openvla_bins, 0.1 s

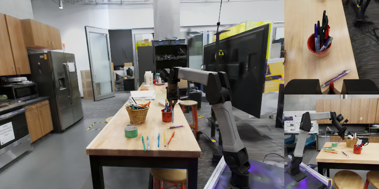R 196 72 981, 17 60 78, 98 -1 -21, 6. Camera 425, -4 -98 -19

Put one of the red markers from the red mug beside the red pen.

128 135 124 121 130 134 4
